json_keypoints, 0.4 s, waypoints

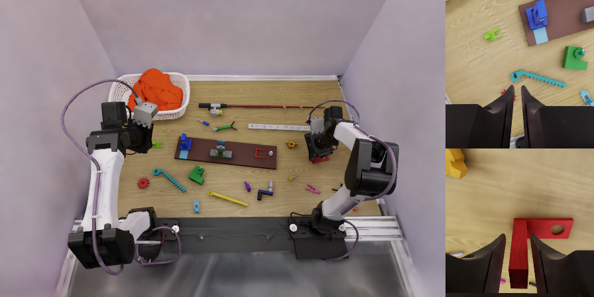R 286 -345 30, 24 7 -97, 24 -97 -1, 32. L 250 293 211, 59 -25 -77, -40 -92 0, 10. Camera -183 49 938, 49 -1 -87, -1 -100 1
{"right": {"points": [258.0, -353.5, 145.9, 280.2, -320.1, 29.9, 292.4, -370.5, 29.3]}, "left": {"points": [178.7, 323.4, 303.0, 243.6, 279.1, 211.2, 255.5, 306.6, 211.1]}}

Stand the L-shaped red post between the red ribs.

{"right": {"points": [257.0, -354.1, 146.5, 281.3, -321.6, 30.6, 293.5, -371.8, 30.6]}, "left": {"points": [178.8, 323.4, 303.0, 243.7, 278.8, 211.2, 255.7, 306.8, 211.2]}}
